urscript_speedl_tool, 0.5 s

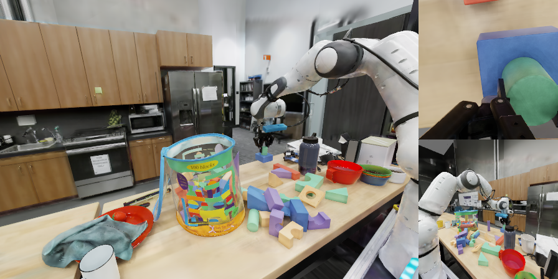R 315 364 989, -1 100 0, -96 -1 -29, 35. Camera 469, -2 27 96, 100 6 0

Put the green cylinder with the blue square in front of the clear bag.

speedl(in_tool([-0.001, 0.001, -0.001, 0.00, 0.00, 0.00]), a=5)
rq_move(255)
